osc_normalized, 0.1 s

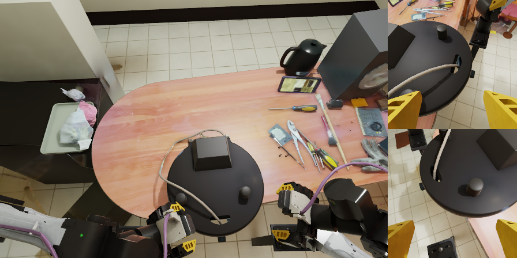R 56 -176 190, 21 70 -68, 96 -28 0, 92. L 22 68 201, 28 -75 -59, -93 -36 1, 69. Camera -26 36 830, 46 1 -89, -1 -100 -2

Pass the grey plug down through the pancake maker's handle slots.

[0.000, 0.000, 0.000, 0.000, 0.000, 0.000, -1.00, 0.001, 0.021, 0.007, 0.003, -0.001, 0.002, -0.50]
